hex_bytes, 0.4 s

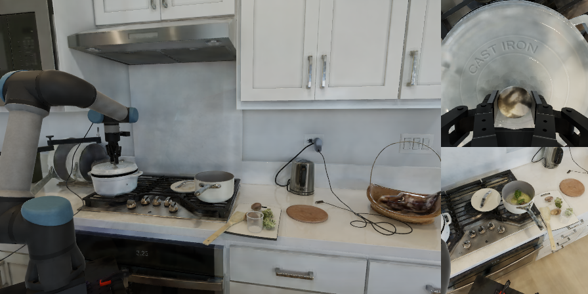R -581 296 1302, 0 100 -2, 76 -2 -65, 36. Camera 512, 0 17 99, 100 1 0

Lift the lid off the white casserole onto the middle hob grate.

8077FC7FB800800800FFF
